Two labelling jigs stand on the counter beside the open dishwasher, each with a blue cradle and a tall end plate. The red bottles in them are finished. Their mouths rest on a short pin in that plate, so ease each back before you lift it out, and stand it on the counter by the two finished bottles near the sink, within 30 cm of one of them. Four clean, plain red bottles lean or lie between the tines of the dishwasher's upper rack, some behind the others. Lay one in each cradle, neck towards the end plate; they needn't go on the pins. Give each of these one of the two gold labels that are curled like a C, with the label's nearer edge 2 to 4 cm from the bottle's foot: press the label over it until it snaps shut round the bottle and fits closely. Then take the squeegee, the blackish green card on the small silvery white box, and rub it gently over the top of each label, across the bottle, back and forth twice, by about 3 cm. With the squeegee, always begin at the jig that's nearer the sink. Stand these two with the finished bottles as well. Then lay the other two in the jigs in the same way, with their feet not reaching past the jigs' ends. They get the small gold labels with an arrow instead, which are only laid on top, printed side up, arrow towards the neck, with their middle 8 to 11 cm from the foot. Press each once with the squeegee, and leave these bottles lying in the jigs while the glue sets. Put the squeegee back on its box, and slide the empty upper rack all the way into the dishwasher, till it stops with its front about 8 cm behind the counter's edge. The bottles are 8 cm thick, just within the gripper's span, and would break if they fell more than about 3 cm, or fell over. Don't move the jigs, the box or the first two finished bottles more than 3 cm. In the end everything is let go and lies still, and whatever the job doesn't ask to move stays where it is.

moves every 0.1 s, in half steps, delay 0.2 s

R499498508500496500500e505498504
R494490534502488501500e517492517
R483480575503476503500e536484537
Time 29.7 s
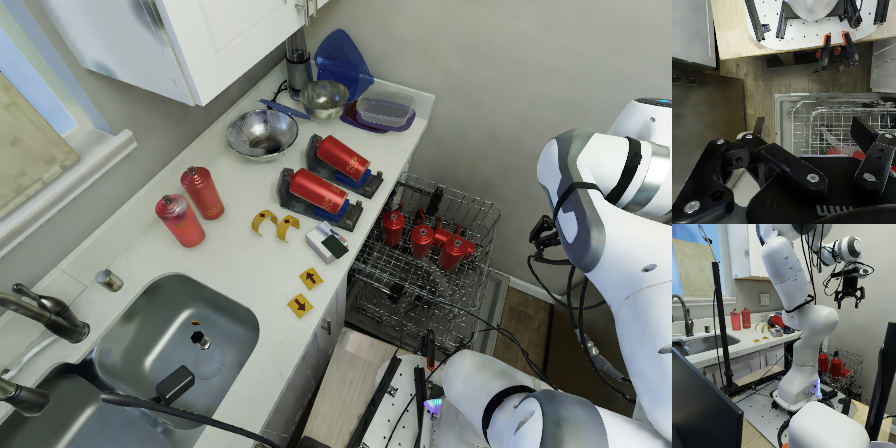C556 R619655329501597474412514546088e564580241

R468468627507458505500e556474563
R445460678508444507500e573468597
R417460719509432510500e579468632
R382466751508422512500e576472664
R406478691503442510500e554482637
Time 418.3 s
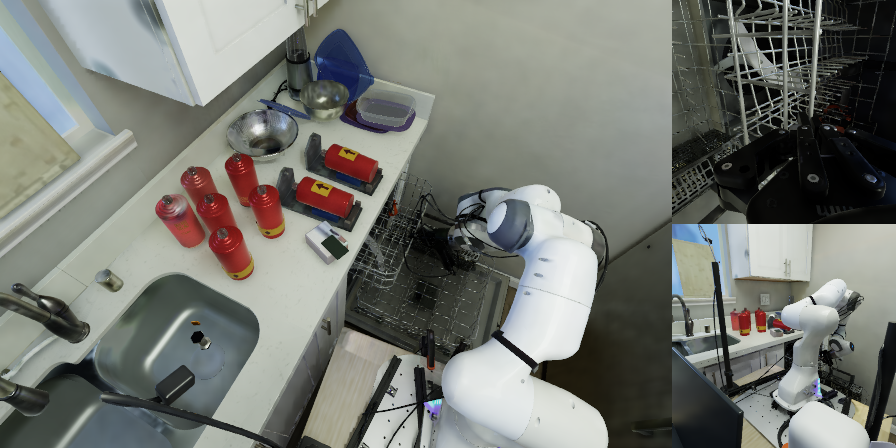C556 R576778428431559542447420528005e607640341

R390498555511498523495
R387496558511498523495
R393498554511498521495
R390498555509498521495
R387498558509498521495
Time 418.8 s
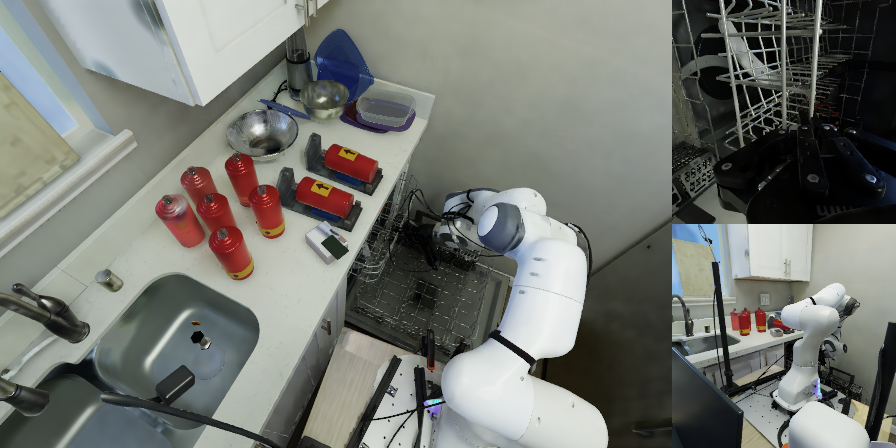C556 R561777436427551545454414524005e604646343

R405498548508498518495
R413498545507498515495
R421498541504498512495
R422500539503498510495
R421500541503498510495
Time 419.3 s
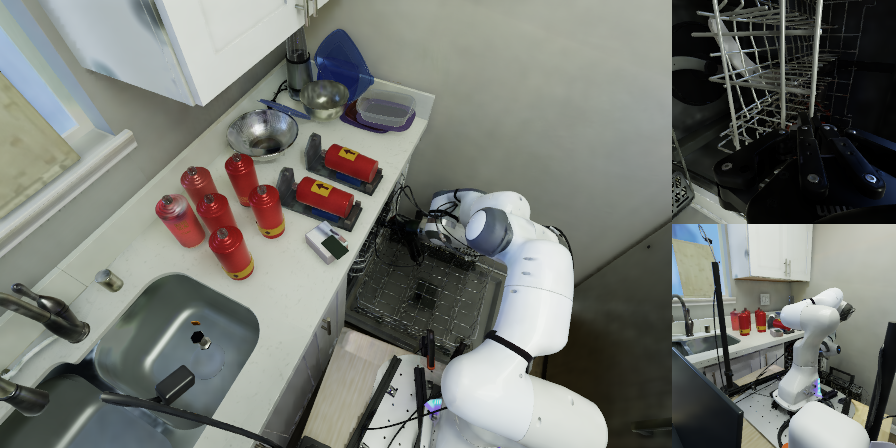C556 R548777443424545547460411521005e600653345

R419500540502498507495
R422500539500498506495
R432500534498498506495
R440500529498500506495
R448500526498500506495
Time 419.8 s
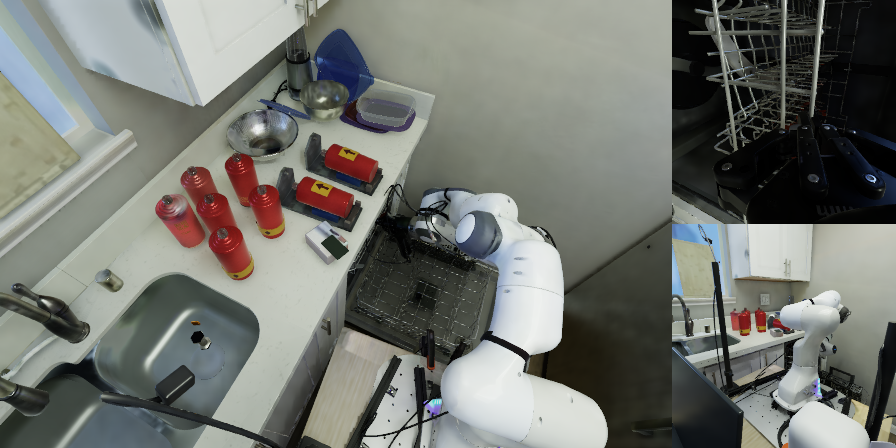C556 R540777447423543547461410518005e596657346

R453500523498500506495
R453500523498500506495
R453500523
R453500523
R453500523
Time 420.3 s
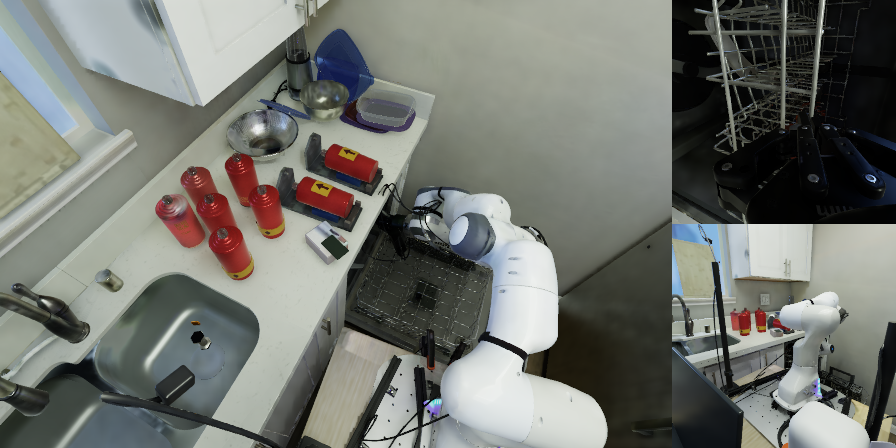C556 R536777449423542547462409518005e593659346

R453500523
R458500521
R463500518
R467500515
R471500515
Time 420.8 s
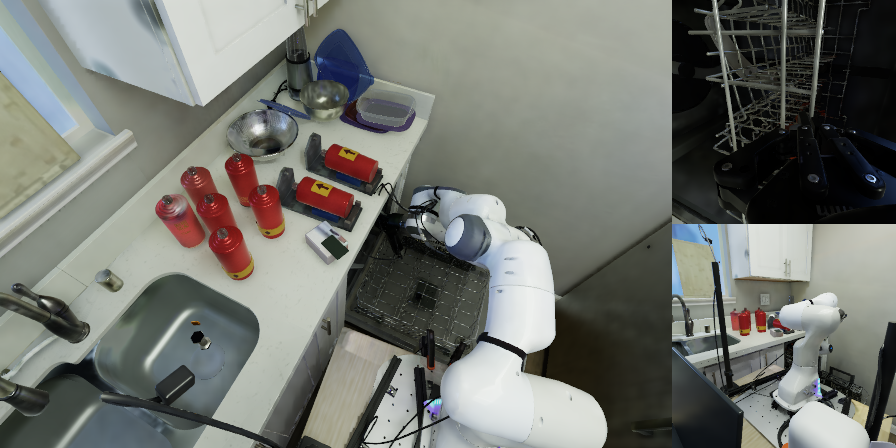C556 R533777451422542547462409518005e591660347

R474500514
R481502510
R487500506
R487500506
R487500506
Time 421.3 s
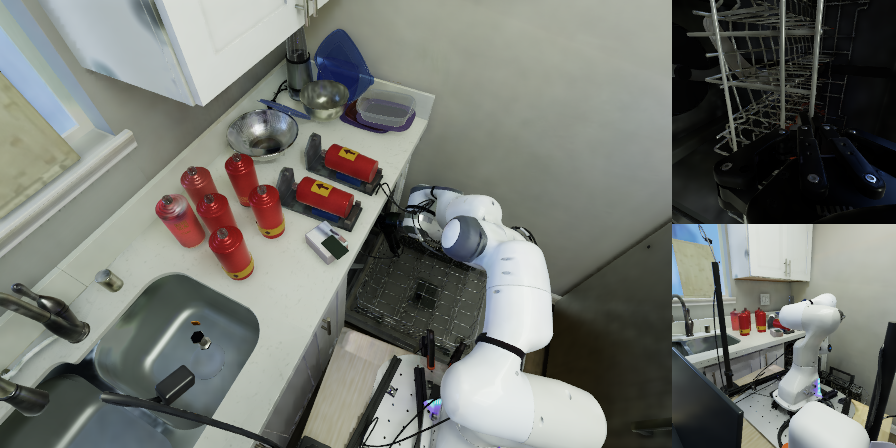C556 R530777452422542547463409519005e589661347

R487500506
R487500506
R487500506
R487500506
R487500506
R487500506
R487500506
R492500504499500502517
R497500501499500502517
R497500501499500502517
R505504498498500499507
R536498483
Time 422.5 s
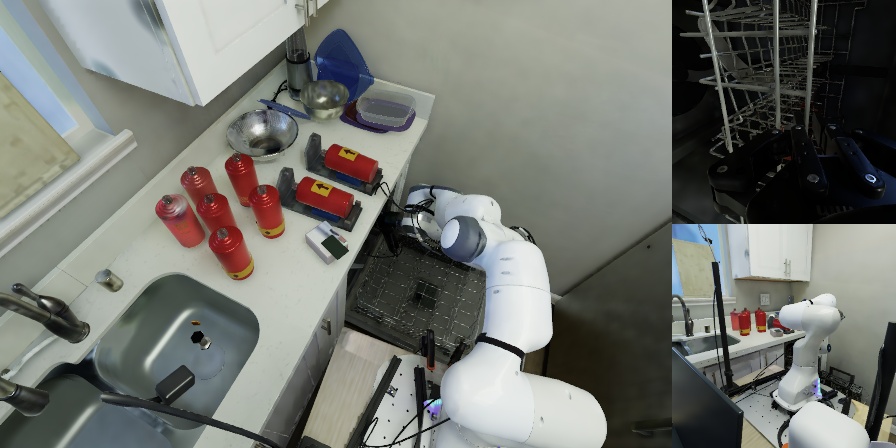C556 R529776453422541547464409519019e589661347

R557490472
R577480460498500499540
R592470447498500499540
R602460433500498500540
R607456424501496498540
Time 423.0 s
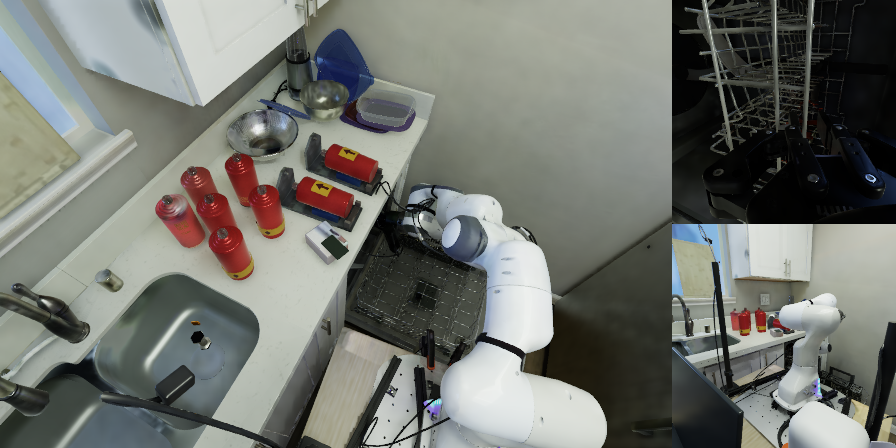C556 R532776453422541548464409520029e590660347

R602456420501494498540
R601456416499494497534
R596458414500492496524
R589460416500492496515
R568468425500492496505
